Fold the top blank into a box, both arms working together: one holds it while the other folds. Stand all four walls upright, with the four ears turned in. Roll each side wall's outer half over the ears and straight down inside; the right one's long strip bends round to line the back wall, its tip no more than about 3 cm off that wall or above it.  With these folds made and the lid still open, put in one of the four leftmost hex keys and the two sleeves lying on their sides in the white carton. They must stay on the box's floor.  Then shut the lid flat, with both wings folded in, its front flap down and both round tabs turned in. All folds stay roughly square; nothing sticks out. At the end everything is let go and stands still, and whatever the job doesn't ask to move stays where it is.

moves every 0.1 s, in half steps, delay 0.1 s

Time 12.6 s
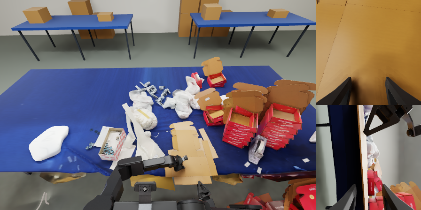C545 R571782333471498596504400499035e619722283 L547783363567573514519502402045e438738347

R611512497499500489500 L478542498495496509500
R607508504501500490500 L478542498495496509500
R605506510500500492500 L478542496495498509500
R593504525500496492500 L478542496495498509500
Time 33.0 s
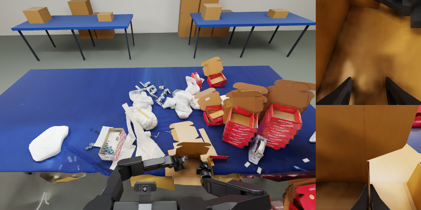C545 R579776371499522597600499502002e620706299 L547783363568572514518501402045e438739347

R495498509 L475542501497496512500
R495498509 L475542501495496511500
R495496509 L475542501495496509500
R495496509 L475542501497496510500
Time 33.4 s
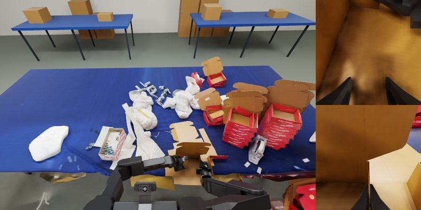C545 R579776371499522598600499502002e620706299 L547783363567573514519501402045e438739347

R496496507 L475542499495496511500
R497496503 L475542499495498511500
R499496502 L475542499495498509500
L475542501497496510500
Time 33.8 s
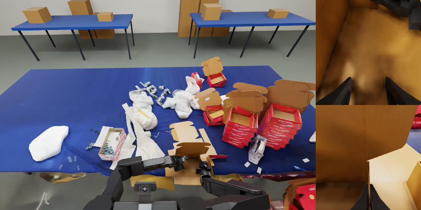C545 R579776372499521598600499502002e619707299 L547783363567573514519501402045e438739347

L475542501497496512500
R500500500500500500514 L475542499495498509500
R500500500500500500509 L475542499495498509500
R500502500498500499507 L475542501495496511500
R500508494 L475542501495496511500
R500508494 L475542501497496510500
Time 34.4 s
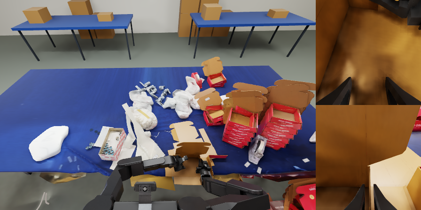C545 R579775373498519598600500502011e619707299 L547783363567573514519501402045e438739347

R499506496 L475542501497496510500
R501506496498500499509 L475542499495498511500
R501504496498500499509 L475542499495498511500
R503504497498500499506 L475542501497496510500
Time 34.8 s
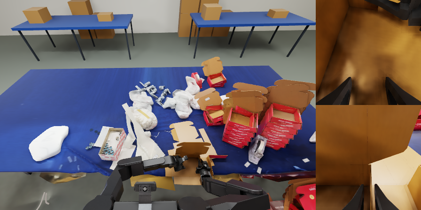C545 R578776372498520598600500502016e619707299 L547783363567573514519501402045e438739347

L475542501497496510500
L475542499495498511500
L475542499495498511500
R504488457 L475542501497496512500
R506478416 L475542501497496510500
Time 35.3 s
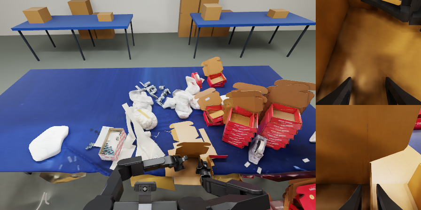C545 R578775371498520598600500502019e620706298 L547783363567573514519501402045e438739347

R501488384498494501500 L475542499495498509500
R494508377496490501500 L475542499495498511500
R487518382493488502500 L475542501495496511500
R483516385496486501500 L475542501497496510500
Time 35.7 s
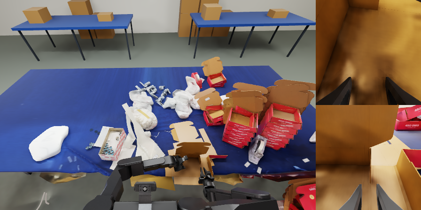C545 R578773352494518598600499507019e622702291 L547783363567572514519501402045e438739347

R492514383494488498500 L475542501497496510500
R492516383494488500500 L475542499495498511500
R488532405496490501494 L475542499495498511500
R488554426494492498494 L475542501497496512500
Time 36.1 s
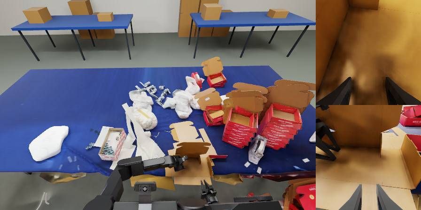C545 R575775331485518597599500516018e623702288 L547783363567573514519501402045e438739347

R482574470496494499483 L475542501497496510500
R484588499498498499488 L475542499495498509500
R489554536 L475542499495498511500
R492518556 L475542501497496512500
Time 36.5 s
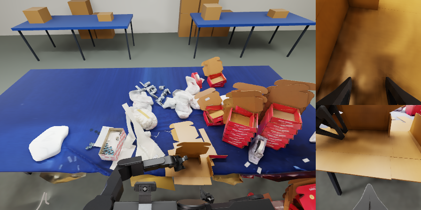C545 R571788325481521596598501519000e621712291 L547783363567572514519501402045e438739347

R504468549495500494500 L475542501497496512500
R503442538491500495500e520436481 L475542499495498509500
R503428524480502496500 L475542499495498509500
R502430528472502496500 L475542501497496512500
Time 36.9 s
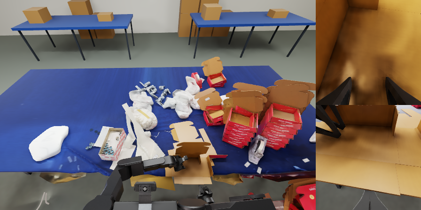C545 R571786332482532593598499519000e622707291 L547783363567572514519501402045e438739347

R493434540471500498500 L475542501495496511500
R495436555476500497500 L475542499495498511500
R492452548488500499500 L475542499497498512500
R495462538496500499500 L475542501497496512500
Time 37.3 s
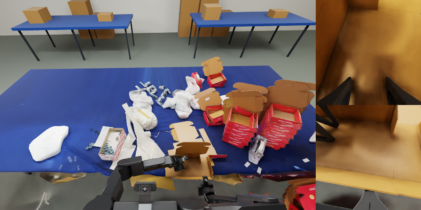C545 R571778337484555582598500519000e624693286 L547783363567572514519501402045e438739347

R505486510492494498500 L475542501495496511500
R519488499494490498500 L475542499495498511500
R551498483484486491500 L475542499497498512500
R570504483479480488500 L475542501497496512500
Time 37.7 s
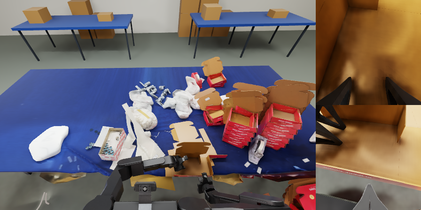C545 R569776336477562575596504527000e625688282 L547783363567572514519501402045e438739347

R605502505493492488500 L475542501495496511500
R624506524505504491500 L475542499495498511500
R594508542505506491500 L475542499497498512500
R563502556503506490500 L475542501497496512500
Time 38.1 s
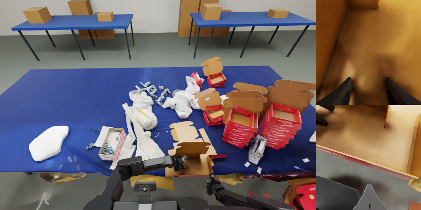C545 R581778334472568567594504535000e625679275 L547783363567572514519501402045e438739347

R519492570505502497500 L475542499495496511500
R493494573 L475542499495498511500
R474494567506498500500 L475542499495498509500
R465490563506500500500 L475542501497496510500
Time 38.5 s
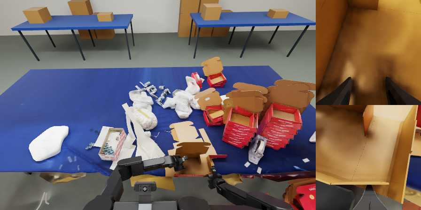C545 R587779344477570568595500533000e625682277 L547783363567572514519501402045e438739347

R460490545 L475542501497496512500
R455490533 L475542499495498511500
R466490517 L475542499495498511500
R480490513 L475542501497496512500
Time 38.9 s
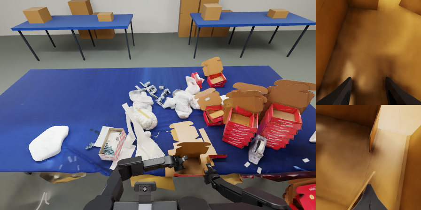C545 R582780351478569569595499532000e625686282 L547783363567572514519501402045e438739347

R495488511 L475542501497496510500
R497490512 L475542499495498511500
R497490512 L475542499495498511500
R498492508 L475542501497496512500
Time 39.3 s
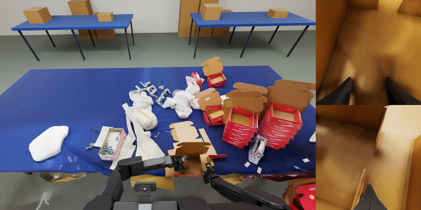C545 R581779352477569569595499532000e625687282 L547783363567572514519501402045e438739347

R497496503 L475542501497496512500
L475542499495498511500
L475542499495498509500
L475542501497496510500
L475542501497496512500
R509500469515498506500 L475542499495498511500
R520500439530496511500 L475542499495498511500
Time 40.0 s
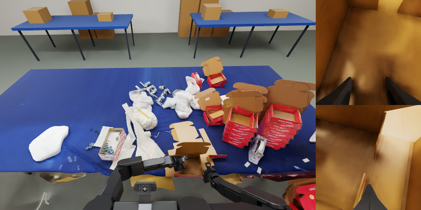C545 R580777353475564573595500533000e625686282 L547783363567572514519501402045e438739347

R542522398525498507500 L475542501497496512500
R547532389519500507500 L475542501497496512500
R544542427523504507500 L475542499495498511500
R546558451526508505500 L475542499495498509500
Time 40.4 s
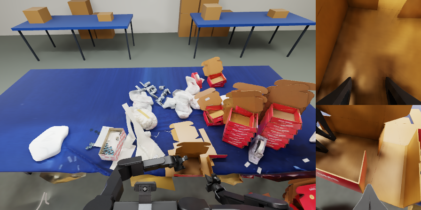C545 R583775341468539586594501535000e625687281 L547783363567572514519501402045e438739347

R537578471526510505500 L475542501497496512500
R533584480523510507500 L475542501497496512500
R526564505512506501500 L475542499495498509500
R522546523501504496500 L475542499495498509500
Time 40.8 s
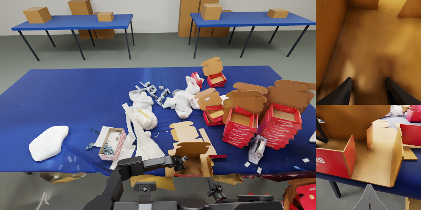C545 R587784339472517594596502529000e623700288 L547783363567572514519501402045e438739347

R518512539 L475542501495496511500
R515498548 L475542501497496512500
R508468538 L475542501497496512500
R508450515 L475542499495498511500
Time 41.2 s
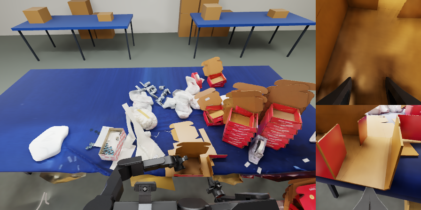C545 R589788345473519595596501527000e623703290 L547783363567572514519501402045e438739347

R498438501 L476542497495498509500
R487434500 L475542499497498510500
R467448499 L475542499495498511500
R455456497 L475542499495498511500
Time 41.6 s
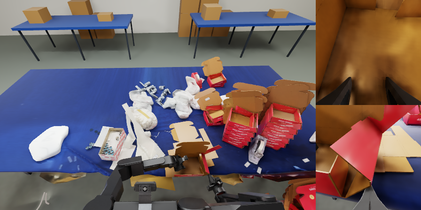C545 R588778346475519595597500526000e624696287 L547783363567572514519501402045e438739347

R459472497 L475542499497498512500
R470480497 L475542499497498512500
R491484495496504499500 L475542499495498509500
R500480492490508497500 L475542499495498509500
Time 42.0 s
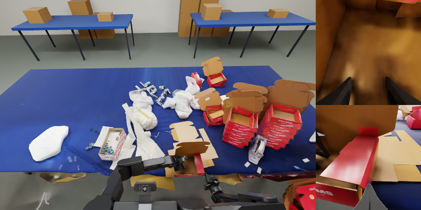C545 R581774346474519595597500526000e624694286 L547783363567572514519501402045e438739347

R514462481478524496500 L475542499495496511500
R522446473466536494500 L475542499497496512500
R503436482463526500514 L476542497497498512500
R487440500462518501511 L476542497495498511500
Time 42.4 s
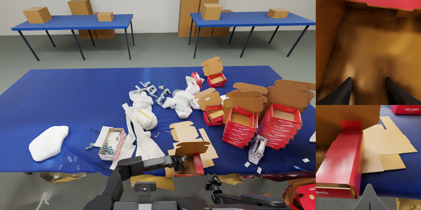C545 R586770343494540591600499507001e625686281 L547783363568572514519501402045e438739347

R483450524458508500532 L476542497495498511500
R473456536453500503523 L475542499495498511500
R482456549456500500536 L475542499497496512500
R481462551456498500524 L475542499497496512500
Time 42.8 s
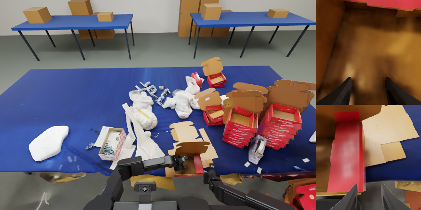C545 R583763345499572569600500501037e625680275 L547783363568572514519501402045e438739347

R477478550464498502528 L476542497495498511500
R488492549470500502517 L476542497495498511500
R505522535484502499509 L475542499495498509500
R513540529 L475542499497498510500
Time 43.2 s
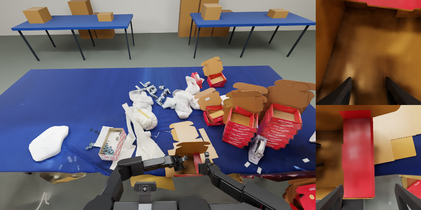C545 R578761352496588547600503503069e625684280 L547783363567572514519501402045e438739347

R515556506 L475542499497498512500
R512564493495502496500 L475542499495496511500
R509560490494502498494 L475542499495496511500
R511552491494502498494 L476542497495498511500
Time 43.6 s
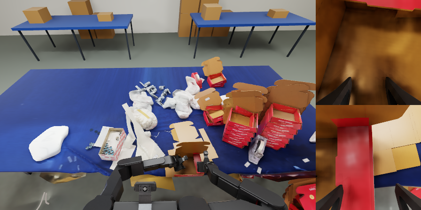C545 R578767356497587550600502502068e624688285 L547783363567572514519501402045e438739347

R513548491495502496484 L476542497497498512500
R512548489494502498488 L475542499497498512500
R510548486494502498481 L476542497495498511500
R514546487495502496488 L475542499495498511500
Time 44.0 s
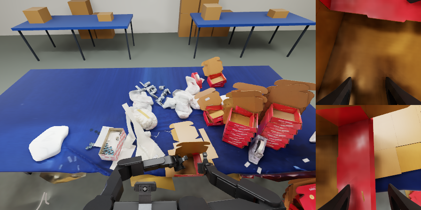C545 R578773357497587550600503502047e624691287 L547783363567572514519501402045e438739347

R510538486493502496482 L475542499497496512500
R510530488494502498489 L475542499497496512500
R507520490496500499478 L476542497495498511500
R512518487495502496485 L476542497495498511500
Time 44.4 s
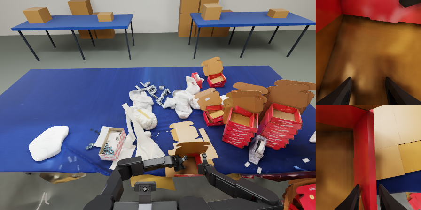C545 R578776357497587550600503502022e624693289 L547783363567572514519501402045e438739347

R512516487495502496492 L475542499497498512500
R506516487 L475542499497498512500
R508516488 L475542499495498509500
R506516487 L475542499495498511500
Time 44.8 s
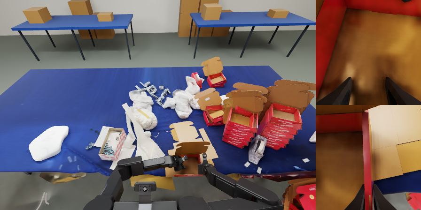C545 R579776357498587550600502501010e624693289 L547783363567572514519501402045e438739347

R505512489496502499513 L475542499497496512500
R504502495498500499513 L475542499497496512500
R502486507502500501519 L476542497495498511500
R504482507502500499513 L476542497495498511500
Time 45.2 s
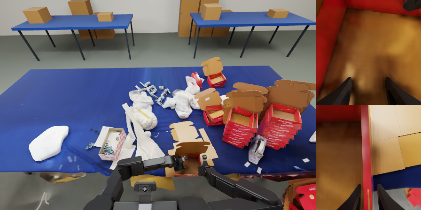C545 R579779354498588547600502502024e624693289 L547783363567572514519501402045e438739347

R502450507504500499507 L475542499495498511500
R501422502 L475542499497498510500
R500410508510490501500 L475542499497498512500
R491424508510476503500 L475542499495498511500
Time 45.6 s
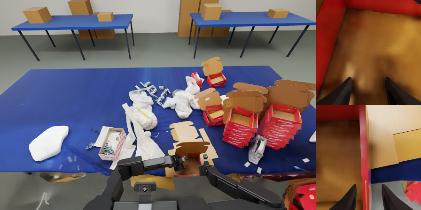C545 R580775353499590544600501501033e624690287 L547783363567572514519501402045e438739347

R487456494508456502500 L475542499495498509500
R487468494510442501500 L475542499497498510500
R501482490507444498507 L475542499497496512500
R506488493507444498507 L475542499495496511500
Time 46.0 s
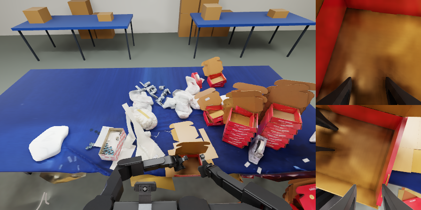C545 R573766349477588542591504541035e625683278 L547783363568572514519501402045e438739347

R502488494506442500507 L476542497495498511500
R504488501508444500500 L476542497495498511500
R502484507510444501505 L475542499497498512500
R498484508510442501500 L475542499497496512500
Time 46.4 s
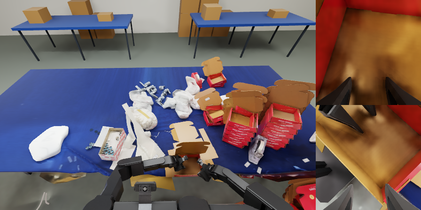C545 R570767343459587527562505578042e625682277 L547783363567572514519501402045e438739347

R489486509512440503500 L475542499495498511500
R485486508512440503500 L476542497495498511500
R487484509510440503505 L475542499497498512500
R483482508510438503505 L475542499497498510500
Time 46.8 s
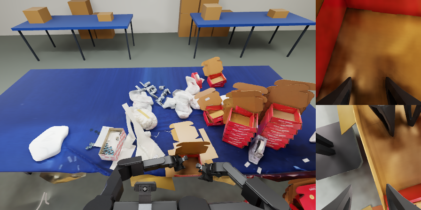C545 R568767338449586506519504598046e625685282 L547783363567572514519501402045e438739347

R488484519510468503500 L475542499495498509500
R493484525508494502500 L475542499495498511500
R500486515 L475542499495496511500
R502486515 L475542499497496512500
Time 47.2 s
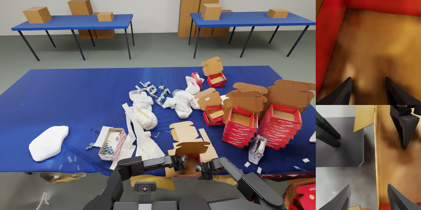C545 R566767339448585497498502600049e624689287 L547783363568572514519501402045e438739347

R502486515506502502500 L475542499497498512500
R502484515506502502500 L476542497495498511500
R502490509 L476542497495498511500
R503494505 L475542499497498512500
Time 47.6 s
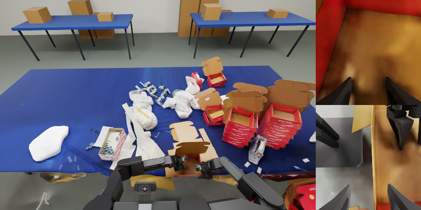C545 R566765340447585498498501600049e624689287 L547783363567572514519501402045e438739347

L475542499497496512500
L475542499495496511500
L476542497495498511500
L476542497495498511500
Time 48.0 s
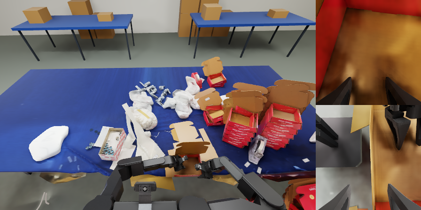C545 R566765340447585499498500600049e624688287 L547783363567572514519501402045e438739347

L475542499497498512500
L475542499497498512500
R498520501 L475542499495498511500
R495538503500498500500 L475542499495498509500
R493554496 L475542499497496510500
R486562492494494500500 L475542499497496512500
R487554486492494500494 L476542497495498511500
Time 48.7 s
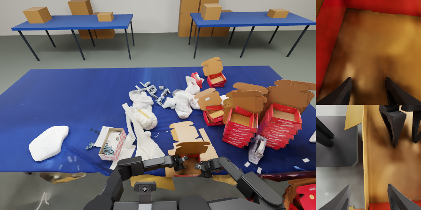C545 R566769343448585502498496600049e624690288 L547783363568572514519501402045e438739347

R488544490494498500494 L476542497495498511500
R493528490496498501482 L475542499497498512500
R494520486494498500486 L475542499497498512500
R495516490496498501478 L475542499495498511500
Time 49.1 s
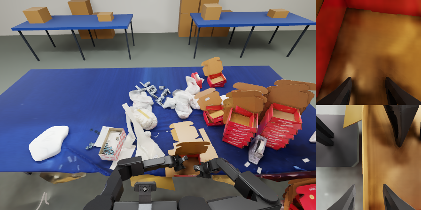C545 R565774343447585501497497600032e623692291 L547783363567572514519501402045e438739347

R493514490496498501487 L475542499495498511500
R495516490496498501479 L475542499497496512500
R491514487494498500487 L475542499497496512500
R495512490 L476542497495498511500
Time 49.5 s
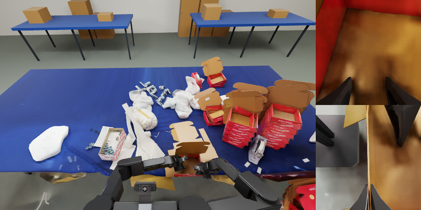C545 R565775343447585501497498600002e623693291 L547783363567572514519501402045e438739347

R494512492 L476542497495498511500
R493510494 L475542499497498512500
R494510492 L475542499497498512500
R494510492 L484514499495498511500
R493510494 L492484500495498511500
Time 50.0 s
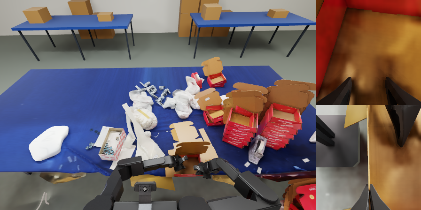C545 R565775343447585500497498600002e623693291 L547783363567573514520501402045e438738347

R494510492 L485460496505504506500
R494510492 L482436491515512498500
R493506488 L449426481532530491500
R496504486 L424422476546544486500
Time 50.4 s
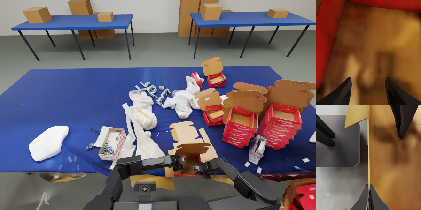C545 R565775343447585500497499600002e623693292 L543778362565575515515507401045e434736348

R497500480 L412446479548546493495
R500498473 L429460488549546496495
R499494468 L449468504552544500483e443450510
R501492467 L451476517553542503486e452452509
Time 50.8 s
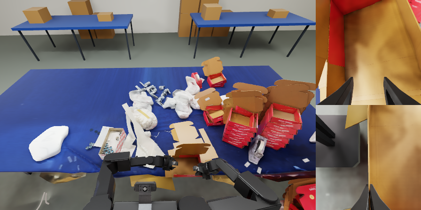C545 R564775341447585500497498600001e623692291 L529771361572567518485541410037e417726351

R500492477 L455486526551538502480
R498496485 L452492536554536507489
R498498491 L459488532552538507480
R498498491 L461488528553538505488
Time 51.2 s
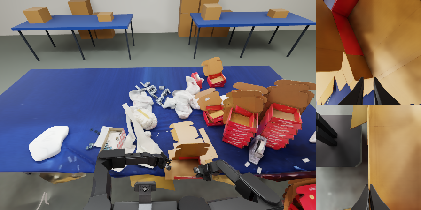C545 R565774339448585499497499600001e624691289 L521770366576562522464567436013e411719353

R498498491 L472490517530522503500
R498498491 L487492500506506502500
R502498494 L504488493
R503498497 L504486493
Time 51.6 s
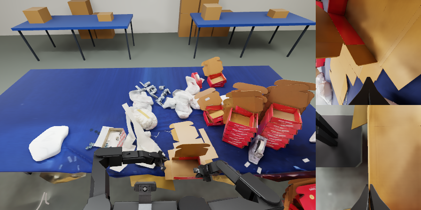C545 R564774338447585499496500600001e624691289 L516771370577559523453578459000e407713353

L504486495
L504486493
L504488495
L503492497
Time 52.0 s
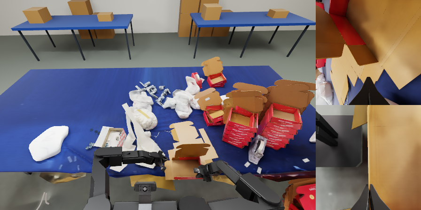C545 R564774338448585499497500600001e624691289 L516770370578559523453578460000e407713353

hold
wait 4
L498512514522516504500
L497524526545530509500
L513540550529518508500
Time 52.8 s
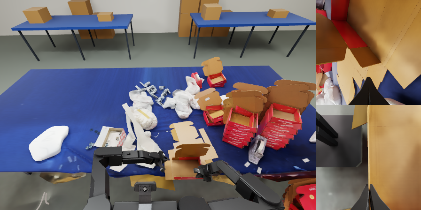C545 R565774338448585499497500600002e624691288 L516769370579556522449582474000e408712354

L536546569508504507500
L565532550503496503500
L575522520503494503500
L553514476
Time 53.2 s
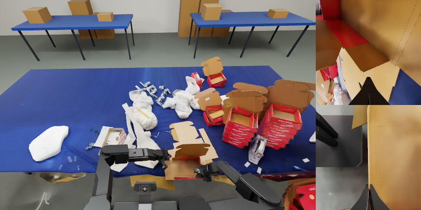C545 R565774338448585499497500600002e624691288 L525774377579557522445582485000e418711356

L527514451
L517514442e503536490
L526508439e509538490
L539502451
